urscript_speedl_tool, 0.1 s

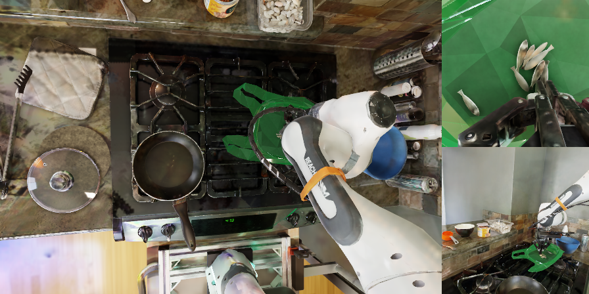R 374 696 62, 0 100 0, -73 0 68, 7. Camera 770, 21 98 -1, 98 -21 0

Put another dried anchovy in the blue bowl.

speedl(in_tool([-0.056, 0.000, -0.015, 0.00, 0.00, 0.00]), a=5)
rq_move(255)
